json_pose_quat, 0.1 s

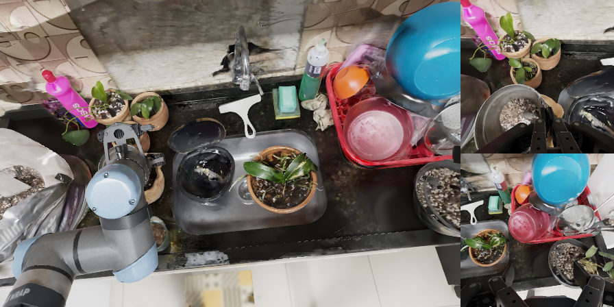R 373 -373 414, 45 -3 -89, 0 -100 3, 87. L 446 286 220, 53 23 -82, 27 -96 -9, 7. Camera 154 6 895, 41 7 -91, 3 -100 -7
{"right": {"position": [0.373, -0.373, 0.414], "rotation": [0.013, 0.973, 0.001, 0.229], "gripper": 0.087}, "left": {"position": [0.446, 0.286, 0.220], "rotation": [0.084, -0.946, -0.116, -0.290], "gripper": 0.007}}

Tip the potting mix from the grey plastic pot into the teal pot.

{"left": {"position": [0.440, 0.285, 0.243], "rotation": [0.084, -0.946, -0.116, -0.291], "gripper": 0.000}}
